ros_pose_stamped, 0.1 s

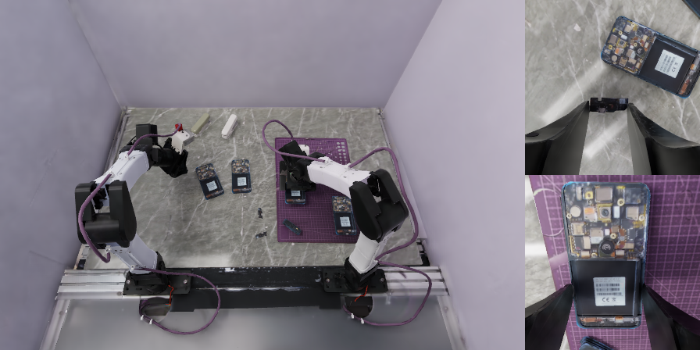R 320 -140 45, 42 -4 -91, -3 -100 3, 71. L 380 265 93, 48 -48 -73, -70 -71 1, 41. Camera -181 10 954, 52 -3 -85, -1 -100 3
right_pose: {position: {x: 0.3203, y: -0.1397, z: 0.0450}, orientation: {x: 0.976, y: -0.011, z: 0.216, w: 0.017}}
right_gripper: {position: 0.0713}
left_pose: {position: {x: 0.3796, y: 0.2655, z: 0.0929}, orientation: {x: 0.861, y: -0.352, z: 0.337, w: 0.143}}
left_gripper: {position: 0.0408}

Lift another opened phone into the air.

right_pose: {position: {x: 0.3240, y: -0.1340, z: 0.0417}, orientation: {x: 0.972, y: -0.004, z: 0.233, w: 0.002}}
right_gripper: {position: 0.0305}
left_pose: {position: {x: 0.3796, y: 0.2654, z: 0.0929}, orientation: {x: 0.861, y: -0.352, z: 0.337, w: 0.143}}
left_gripper: {position: 0.0358}
